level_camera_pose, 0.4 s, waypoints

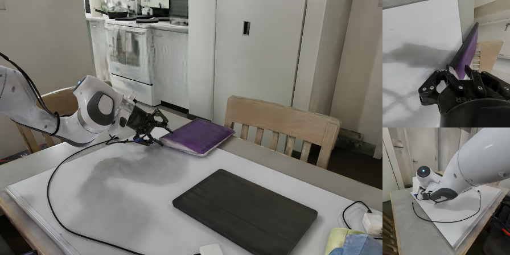R -93 499 997, 70 66 26, 62 -75 23, 53. Camera 535, 0 42 91, 100 0 0
R477625499570566526562425523053

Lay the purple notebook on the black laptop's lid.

R478626501569567527563426524052
